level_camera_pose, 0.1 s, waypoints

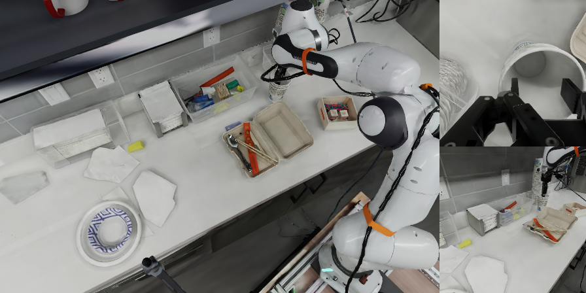R 252 985 819, -1 100 0, -45 -1 -90, 52. Camera 1119, 1 89 46, 100 -1 0
R563746455499600500455499410052

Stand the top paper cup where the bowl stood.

R563745454500600500455500411051
